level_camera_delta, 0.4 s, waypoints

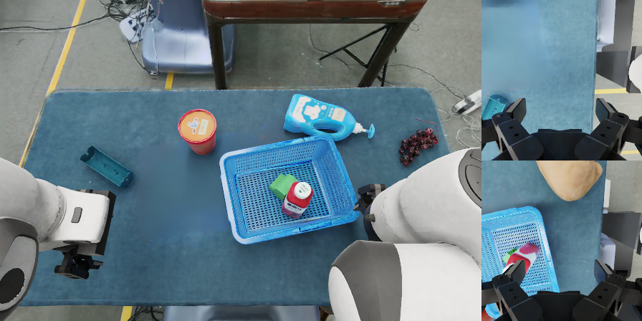R 215 549 82, 3 100 3, 0 3 -100, 85. L -282 560 75, 2 100 -3, -2 -3 -100, 85. Camera 868, -2 92 39, 100 2 0

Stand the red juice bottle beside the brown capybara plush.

R421584619496501503500
